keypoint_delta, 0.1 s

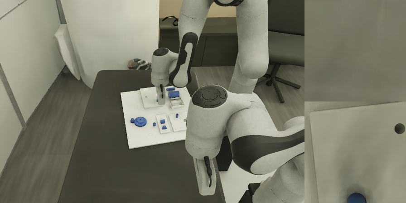R 41 871 908, 0 100 -1, -9 1 100, 31. L 136 615 345, 6 100 -2, -3 3 100, 77. Camera 919, 0 71 71, 100 0 0

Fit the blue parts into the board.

R493513498497500498498499507
